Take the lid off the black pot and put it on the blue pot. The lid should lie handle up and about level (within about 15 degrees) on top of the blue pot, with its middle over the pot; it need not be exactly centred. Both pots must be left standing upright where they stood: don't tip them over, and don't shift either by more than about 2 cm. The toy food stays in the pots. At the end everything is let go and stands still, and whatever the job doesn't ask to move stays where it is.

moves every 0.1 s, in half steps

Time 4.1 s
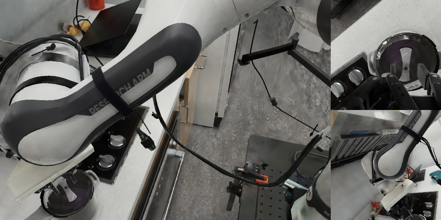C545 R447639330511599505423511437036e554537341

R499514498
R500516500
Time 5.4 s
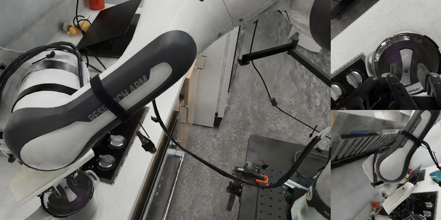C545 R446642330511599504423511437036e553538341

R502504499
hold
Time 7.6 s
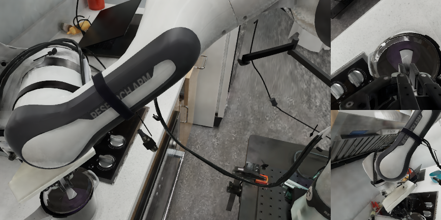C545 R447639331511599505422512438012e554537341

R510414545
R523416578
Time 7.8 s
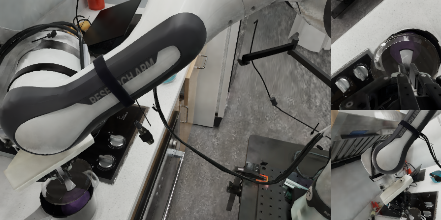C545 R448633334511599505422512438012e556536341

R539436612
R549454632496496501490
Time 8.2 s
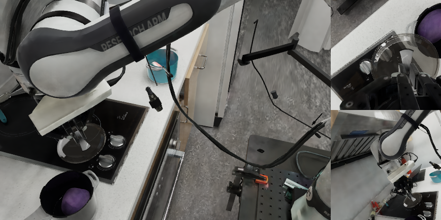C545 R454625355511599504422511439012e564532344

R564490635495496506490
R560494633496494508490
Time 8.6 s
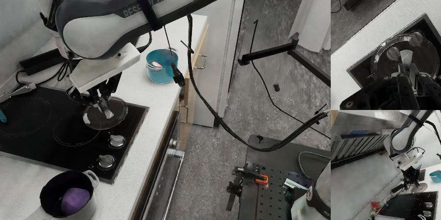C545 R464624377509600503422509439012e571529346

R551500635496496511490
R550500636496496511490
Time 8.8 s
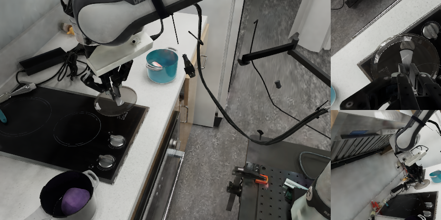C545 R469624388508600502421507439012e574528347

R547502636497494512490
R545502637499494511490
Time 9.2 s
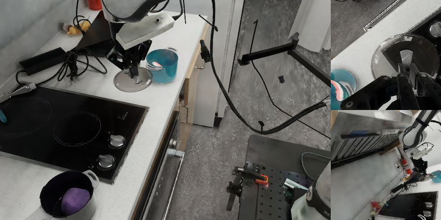C545 R479624410505600501421504439012e577527351

R541506638497494510490
R536508641497496510490
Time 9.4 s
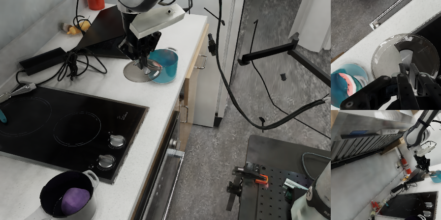C545 R485623420503600500421502438012e578527353

R530510646499496508490
R525512653499494508490
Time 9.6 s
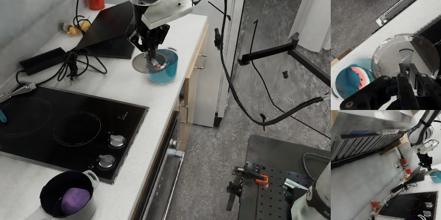C545 R490623430502600499421501439012e578528355

R520514654499494506490
R519518655499494506490
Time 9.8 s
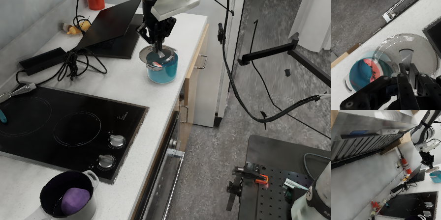C545 R494624441501600500421500439012e577529359

R511518638498494504490
R506518622500494503490
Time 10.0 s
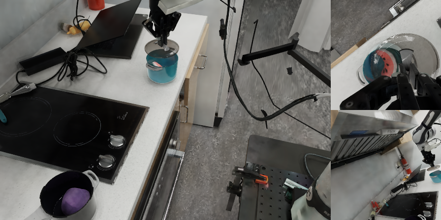C545 R498625451500600500421500439012e576531363

R497516594
R490514569
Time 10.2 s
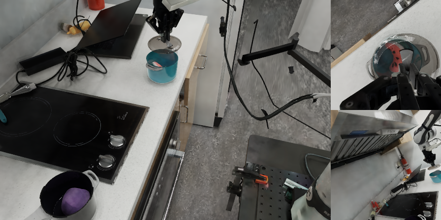C545 R499626457500600501421500438012e575533366

R483510543
R480506526496496501490
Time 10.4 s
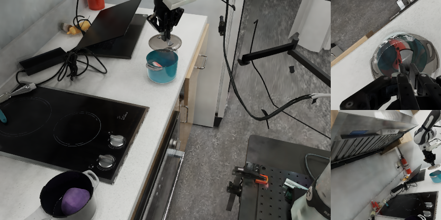C545 R499626460500600501421500438012e574534368

R479504516
R481504512
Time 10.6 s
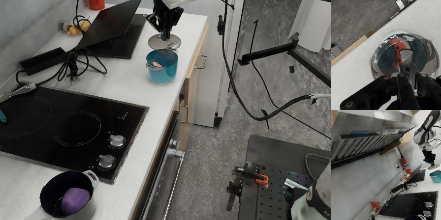C545 R499626460499600500421500439012e574535369

R484504512
R486506511
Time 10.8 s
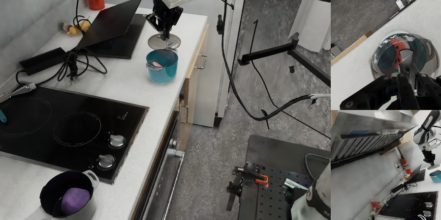C545 R499626460499600500421499438012e573535369

R486506511
R489506509
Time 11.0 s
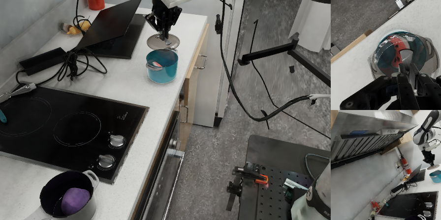C545 R498627461499600499422499437012e573536370

R492502506
R496500501
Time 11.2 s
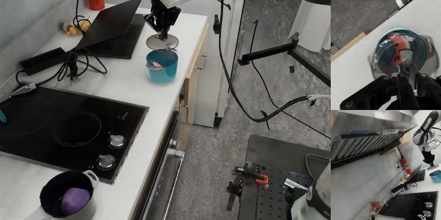C545 R497627462499600499422499437012e572537371

hold
R501496494
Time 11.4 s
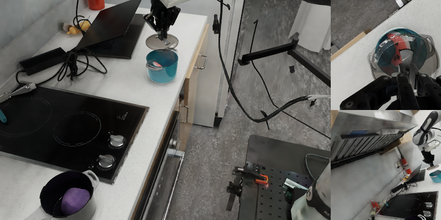C545 R497627462499600499422499437012e572537371

R501498494
R502498496
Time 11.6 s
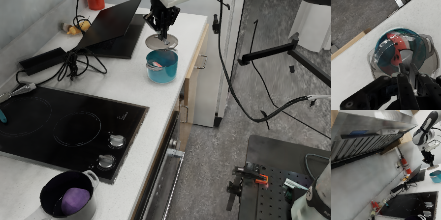C545 R497627462499600499422499437012e572537371

R502498496
R505498496
R505498496
R505498496
R502498496
R502514496
R503528498
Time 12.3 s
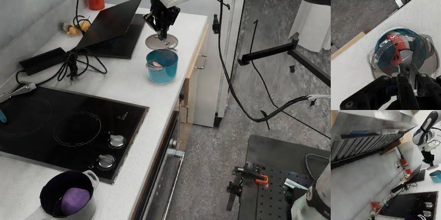C545 R497627462499600498422498437012e572537371

R503548498
R501560502
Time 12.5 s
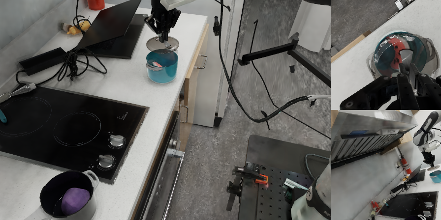C545 R498630461500600497422498437012e572537371

R498554507
R495554509
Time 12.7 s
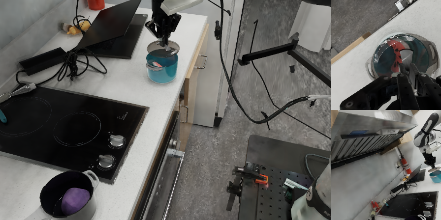C545 R498633460501600497422499437012e571537372

R493548511
R493544511
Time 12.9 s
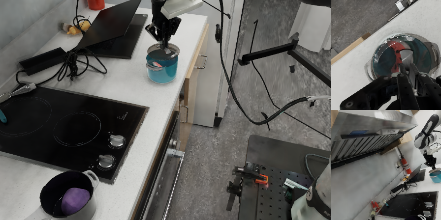C545 R498636460501600497422499437012e571538372

R493534511
R491530512505500504490
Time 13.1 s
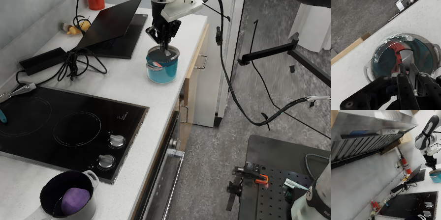C545 R498638460501600497422499437012e571538373

R491528512505500504490
R491530512
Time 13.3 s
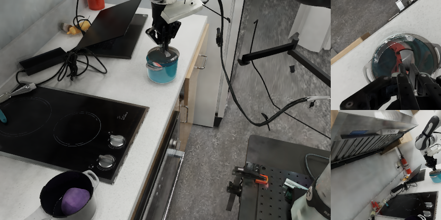C545 R498639460500600497422499437012e571538373

R493528511
R493530511
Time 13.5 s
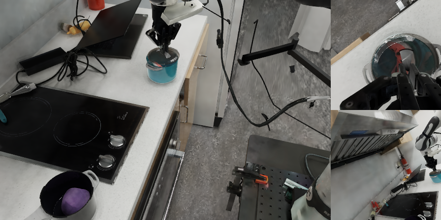C545 R498640460500600497422499437012e570538373

R493530511
R493524511
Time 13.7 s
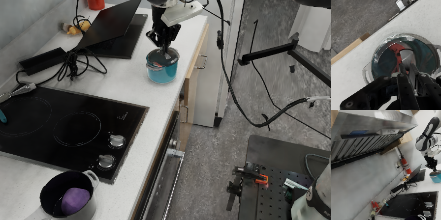C545 R498641460500600497422499437012e570539373

R491520512
R491516512
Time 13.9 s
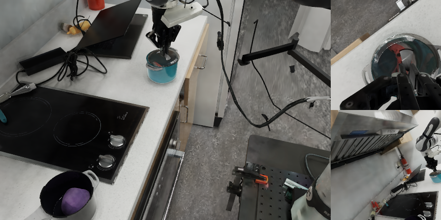C545 R498641460500600497422499437012e570539373

R491514512
R491514512
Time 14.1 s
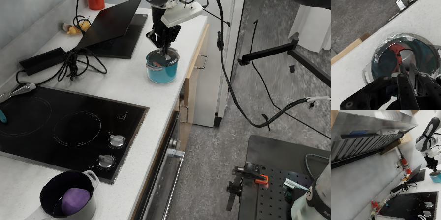C545 R498641461500600497422499437012e570539373

R491514512
R495512509
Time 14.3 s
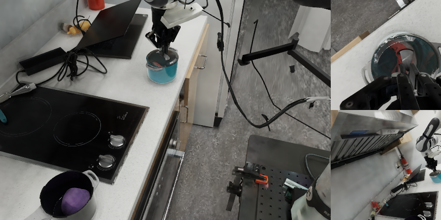C545 R497642461499600498422499437012e570539373

R496510505
R500508503
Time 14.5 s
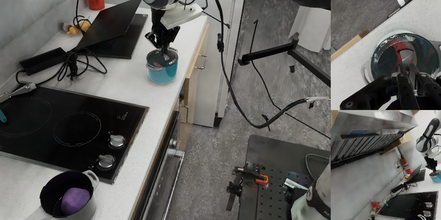C545 R497643462499600499422499437012e570539374

R500504500
hold
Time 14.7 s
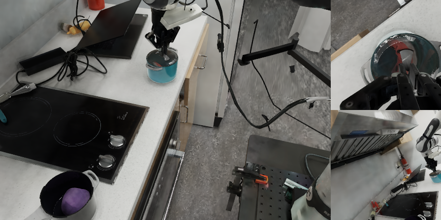C545 R497643462499600499422499437012e570539374

hold
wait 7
R500500500500500500517
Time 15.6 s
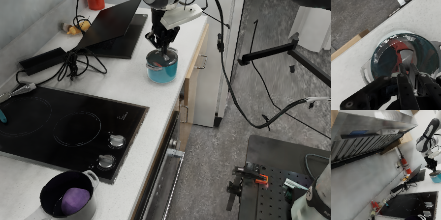C545 R497643462499600499422499437012e570539374

R500498500500500500517
R500496500500500500540
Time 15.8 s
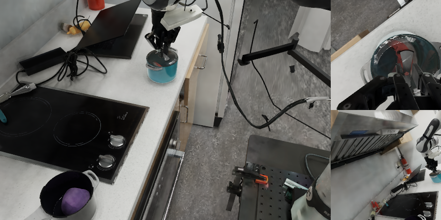C545 R497644462499600499422499437024e570539374

R500490500500500500540
R500474503500500500540
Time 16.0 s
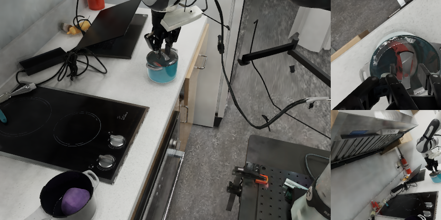C545 R497644461499600499422499437042e570539374

R500462503500500500540
R500436503500500500540
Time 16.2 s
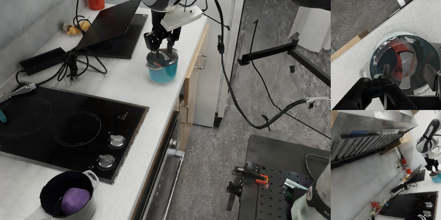C545 R497644462499600499422499437059e570539374

R500412503500500500534
R502390499499500498525
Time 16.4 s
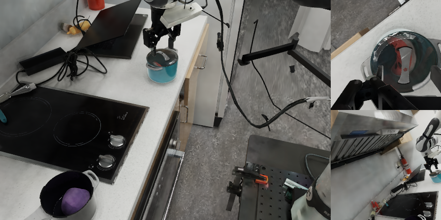C545 R496640462498600500422499437076e570539373

R505380496499500498517
R506392495498500497508
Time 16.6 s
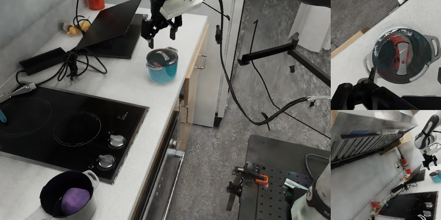C545 R496633463498600500422499437088e571538372

R508410494
R508438494
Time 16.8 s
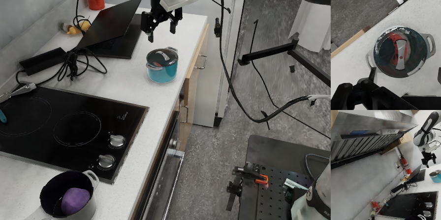C545 R496628463498600500422498437089e572537371

R508458494
R506470495
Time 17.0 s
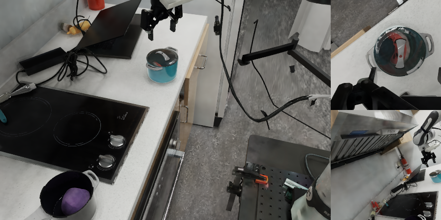C545 R496627462498600500422498437089e572536371

R506472495
R506472495
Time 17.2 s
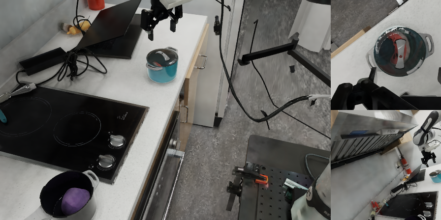C545 R496627462498600500422498437089e572536371

R506472495
R505474496
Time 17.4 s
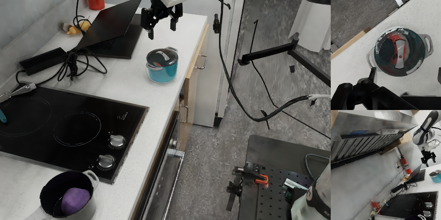C545 R497626462499600499422498437089e572536371

R505482496
R503490498
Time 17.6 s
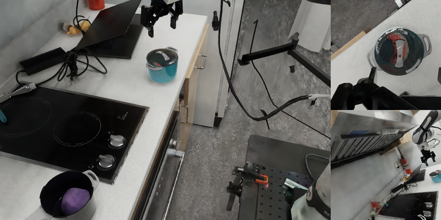C545 R497624462499600499422498437089e572536371

R504496499
hold
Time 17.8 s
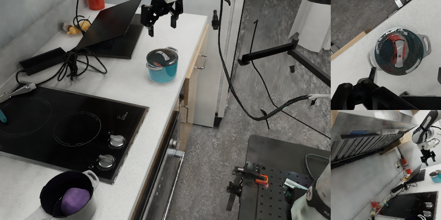C545 R497624462499600499422498437089e572536371

hold
hold
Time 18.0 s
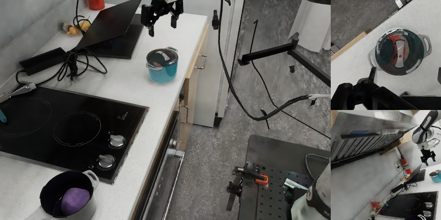C545 R497624462499600499422499437089e572536371

hold
hold
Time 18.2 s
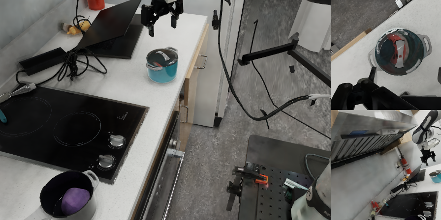C545 R497624462499600499422499437089e572536371

hold
hold
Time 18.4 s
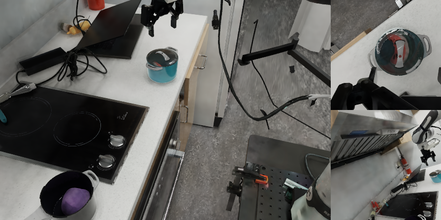C545 R497624462499600499422499437089e572536371

hold
hold
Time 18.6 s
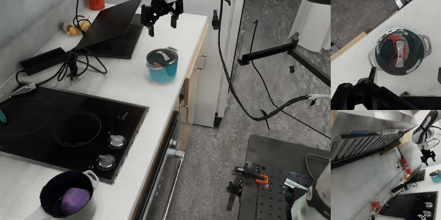C545 R497624462499600499422499437089e572536371

hold
hold
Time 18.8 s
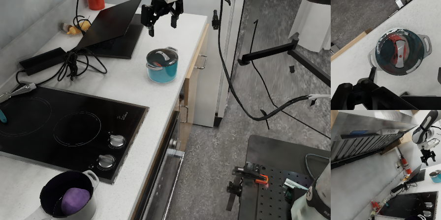C545 R497624462500600499422499437089e572536371

hold
hold
